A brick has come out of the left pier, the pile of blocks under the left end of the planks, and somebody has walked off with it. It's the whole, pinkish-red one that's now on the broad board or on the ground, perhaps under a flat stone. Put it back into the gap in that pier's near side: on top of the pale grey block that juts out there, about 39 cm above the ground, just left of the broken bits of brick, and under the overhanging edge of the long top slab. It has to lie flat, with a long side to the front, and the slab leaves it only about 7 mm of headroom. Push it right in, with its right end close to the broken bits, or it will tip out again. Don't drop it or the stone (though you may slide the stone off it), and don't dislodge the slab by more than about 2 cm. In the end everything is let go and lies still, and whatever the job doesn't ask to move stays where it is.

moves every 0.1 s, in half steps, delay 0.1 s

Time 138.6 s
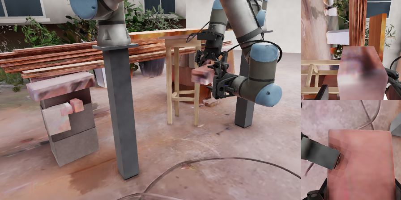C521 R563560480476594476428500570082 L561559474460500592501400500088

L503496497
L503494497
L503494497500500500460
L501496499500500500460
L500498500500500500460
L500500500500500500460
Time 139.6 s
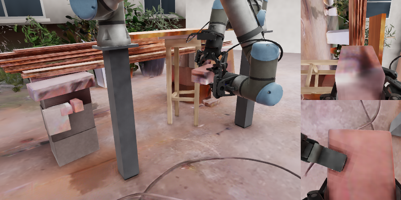C521 R563560480476594476428500570082 L561559474460500592500400500057

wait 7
R500500500500500500514
R500500500500500500506
R500500500500500500506
R500500500500500500505
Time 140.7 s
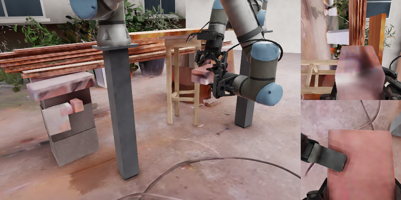C521 R563560480476594476428500570085 L561559474460500592500400500057

R503504503
R503504503
R501504504
R501504504
R500504503
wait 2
R506476506 L500498500
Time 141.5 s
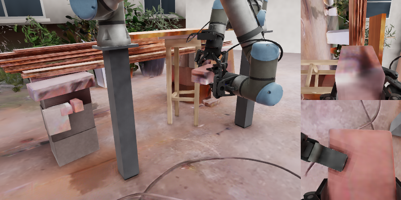C521 R563560480476594476428500570087 L561559474460500592500400500057

R511452511 L501498499
R525410526
R534390534
R552382553 L469508483
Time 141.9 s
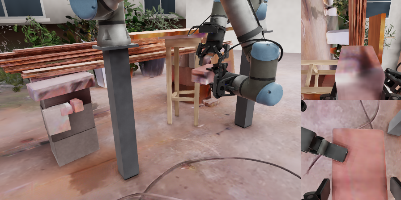C521 R566550483476594476428500570087 L561558474460499592501400500057

R563390564 L437516464503500500490
R565418563 L394524444
R555440553 L377530436504502501490
R531472528 L362532432
